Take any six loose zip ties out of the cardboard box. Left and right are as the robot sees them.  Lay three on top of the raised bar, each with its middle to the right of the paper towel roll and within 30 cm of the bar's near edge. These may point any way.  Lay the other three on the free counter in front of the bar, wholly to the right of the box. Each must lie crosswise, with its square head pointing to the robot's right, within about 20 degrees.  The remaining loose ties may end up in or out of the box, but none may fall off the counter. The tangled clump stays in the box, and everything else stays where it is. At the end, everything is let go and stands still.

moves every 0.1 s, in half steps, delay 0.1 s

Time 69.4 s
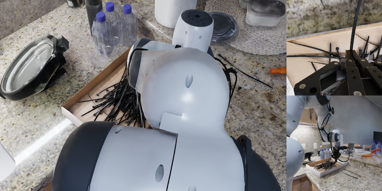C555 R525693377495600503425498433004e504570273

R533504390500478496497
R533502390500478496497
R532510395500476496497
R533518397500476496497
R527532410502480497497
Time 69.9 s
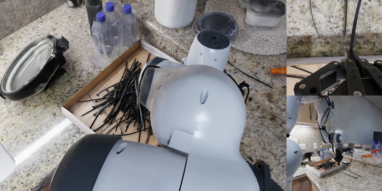C555 R534696360496600500438497422004e505566266

R519540427502486497497
R512540441502492497497
R505536456502496497497
R502534468
R501530477
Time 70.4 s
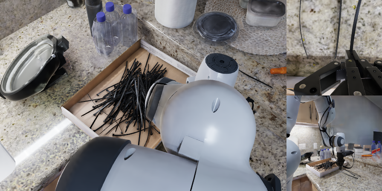C555 R537703351496600499442497419004e506565265

R502528482
R504524483
R504522486
R504522486
R503522485
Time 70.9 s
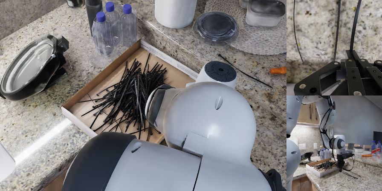C555 R537708350496600499442497419004e507566267

R503518485
R501512487502496497518
R501506487502496497518
R503502488503498495517
R503500488503498495512
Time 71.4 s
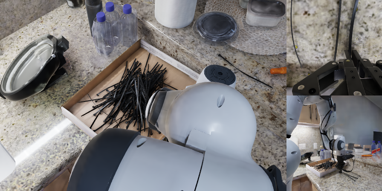C555 R537710350496600499443497418014e508567268

R501500487
R503500485
R501498487
R502494489
R502490494
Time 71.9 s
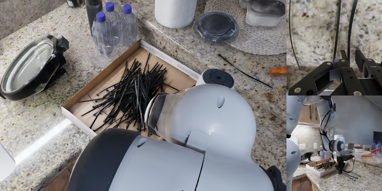C555 R538711349497600500443499418021e508567268

R500490496
R499490497
R499494497
R498496499
hold
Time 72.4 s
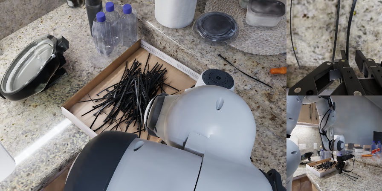C555 R538710349498600501444500417021e507567267

hold
hold
hold
R499484502
R499466502
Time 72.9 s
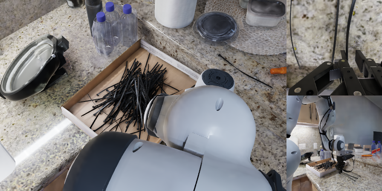C555 R538710349498600501443500418021e507566266

R500430512499510502500
R499398521499520502500
R498390537499528502500
R496394550501530503500
R493424555500536504500
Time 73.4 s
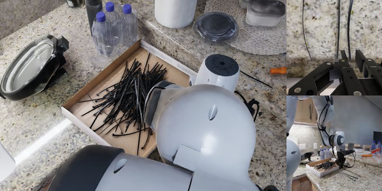C555 R540697351500600502436502423021e504563261

R490452556500542504500
R490478556500546507500
R493490555500550507500
R496500557500552507500
R498506563500554507500
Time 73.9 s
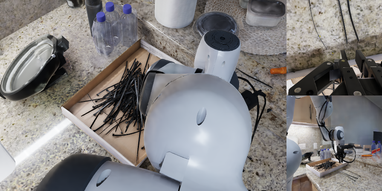C555 R539687359501600505417504444021e502562260

R499512568498554506500
R499516571498554506500
R501518572498552506500
R503518573500552504500
R504518572500552504500
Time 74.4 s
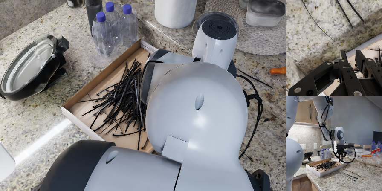C555 R539687368502600507403504475021e503565265

R504518572498552503500
R505518573498552503500
R505518573498552503500
R505518573496554502500
R507520571496554502500
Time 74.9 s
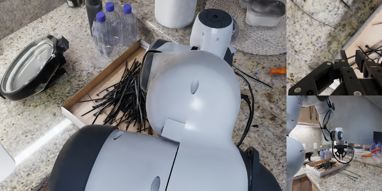C555 R540687378503600509400502510021e504569271

R505520573496552502500
R505522573497552501500
R507524571497552501500
R507524571497552501500
R505528565496552502500
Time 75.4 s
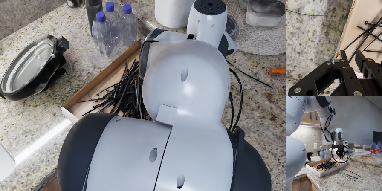C555 R540687389506599510410501543021e503574279

R505530563496552502500
R503540562496550502500
R501548560498548503500
R500558555496536502500
R497564548496526502500
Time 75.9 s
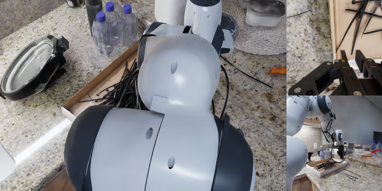C555 R542690397509599509428501569021e503580286

R496564540495516504500
R494558534497512505500
R493548529497508505500
R494542524497506505500
R490538522498506503500
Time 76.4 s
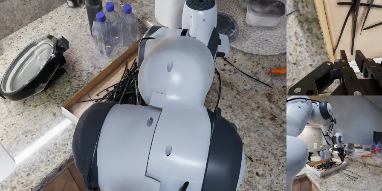C555 R543698401510599507436501577021e503586291

R490538520498504503500
R490540520498504503500
R490540520500504504500
R491536521
R493530519
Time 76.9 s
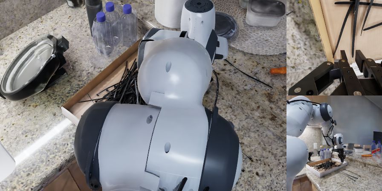C555 R542701402511599506438502578021e503588293

R491526521
R491522521
R490522520
R491522518
R492522516
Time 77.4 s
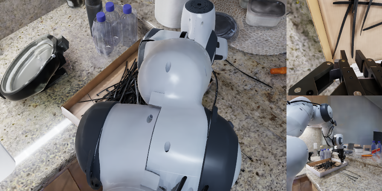C555 R542702402510599506439501579021e503589293

R497516512
R500510507
hold
R503496499
R499494497
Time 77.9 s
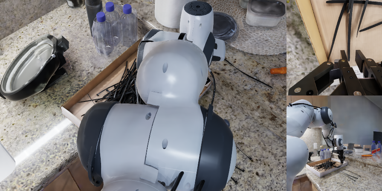C555 R541705404509599507439500579021e503592296

R499494494
R497496493
R497498493
R497498493
R497498493
R497498493
R497498493
R497498493
R497498493
R497498493
R497498493
R497496493
R499496494
R498498496
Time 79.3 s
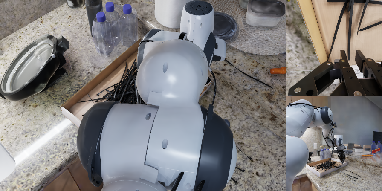C555 R542704404509599507438500579021e503592295

hold
hold
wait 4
R496510500500498500500
R489520498500496500500
R487528499500494500500
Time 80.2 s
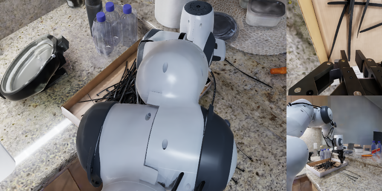C555 R541705403508599506438500578021e503591295

R488532500500494500500
R495534504
R501534510
R506532513505498496500
R508532517505498496500
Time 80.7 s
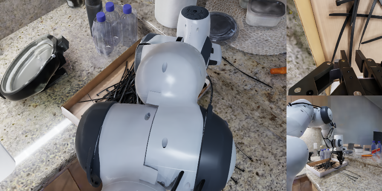C555 R538708401507600504436501577021e503591295

R508528517505498496500
R506528516505498496500
R508524517505498496500
R507518519505498496500
R507516519505498496500
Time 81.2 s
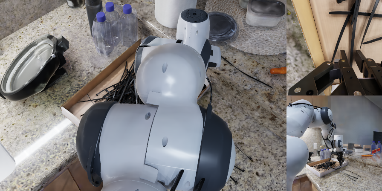C555 R538710401507600504436501577021e503592296

R507514519505498496500
R506514516504498498479
R506512513504498498479
R505508510501498498483
R503508507501500498493
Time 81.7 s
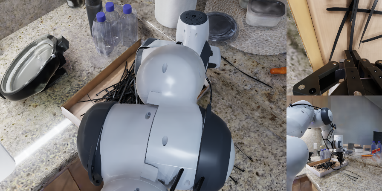C555 R538711403508599506436500576005e503593296

R504508505
R503508502
R500494500
R498480499
R493458496
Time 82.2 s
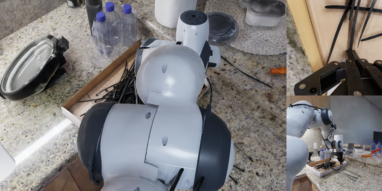C555 R539711403508599507435500576004e503593296

R491436492
R490402482
R492374468
R500366455496488500497
R507370441493476500497
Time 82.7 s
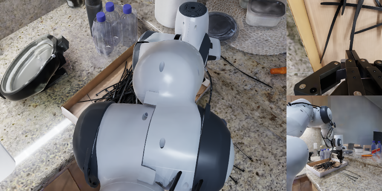C555 R538700406509599510434498575004e502589294

R518384431493466500497
R526398424492462502497
R530404420492460502497
R529406421493458503497
R520416429493464503497
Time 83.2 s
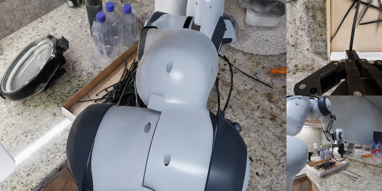C555 R544685401508599511420500560004e503581287

R509426434493470503497
R495446445493480503497
R488464452493488503497
R484476459495494504497
R486480462496498502497
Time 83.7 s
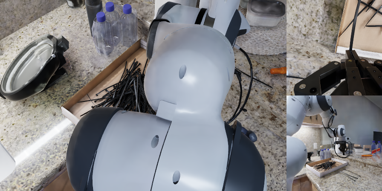C555 R547677397507599511412501547004e504576282

R488480464
R492478468
R495478475
R498484484
R500494493
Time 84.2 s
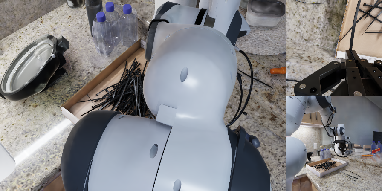C555 R546675393505599510412500547004e504574279

hold
R501508506
R502508508
R503504509
R505504510
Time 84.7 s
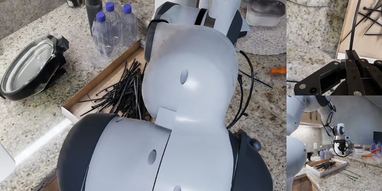C555 R545674391505599509412500547004e504573277

R505504510
R505504510
R505504510
R505502510
R504500512
R505500510
R505500508
R502500504
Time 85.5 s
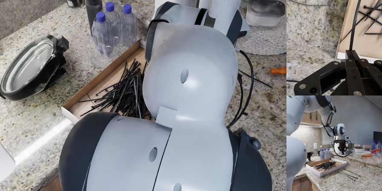C555 R546674392505599509412500547004e504573278

hold
hold
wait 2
R515498495500490500497
R532498495501480498497
R556496491502464497497
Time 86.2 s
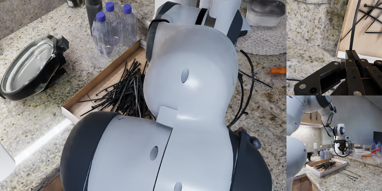C555 R547674392506599510411501545004e504573278

R571494489503454495497
R580496487503448495497
R577496488503446495497
R575498491504444498497
R571498493504444498497
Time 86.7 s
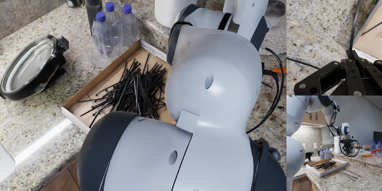C555 R561673389507599512402505520004e509574277

R572498496506444499497
R570500498506444499497
R571500501507444500497
R571500501507444500497
R573500502507442500497
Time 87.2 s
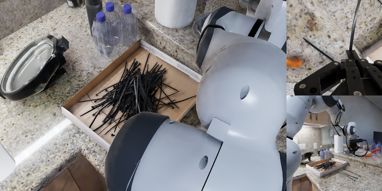C555 R579673386506599516402509483004e516576276

R573500502507442500497
R573500502506442502497
R572500503506444502497
R570500502506444502497
R568500501505444503497
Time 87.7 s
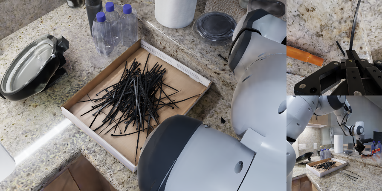C555 R594673384505598520412514455004e524580276

R565500499505442503497
R564500501505444503497
R540498504504458505497
R533502507504458505497
R524506511504456505497
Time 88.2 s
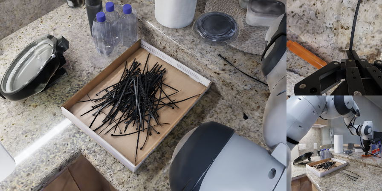C555 R609674381502598522430517431004e533586276

R514504511504462505497
R510512511503472507497
R503516509503480507497
R499518509503484507497
R495518508503486507497
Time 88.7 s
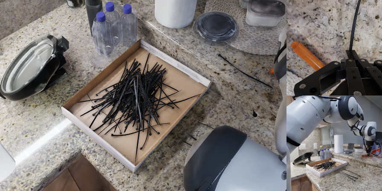C555 R614676381499598522442518420004e537591276

R493512507503488507497
R492510509503490507497
R490510508503492507497
R487512509503494507497
R487508509503494507514
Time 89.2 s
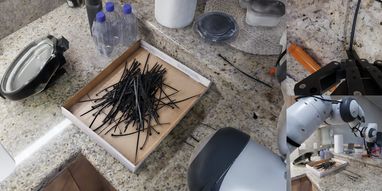C555 R615680381498598522445517418004e539593277

R487504509503496507514
R487498509504496505512
R487496509504496505500
R487496509504496505500
R487496509504496505500
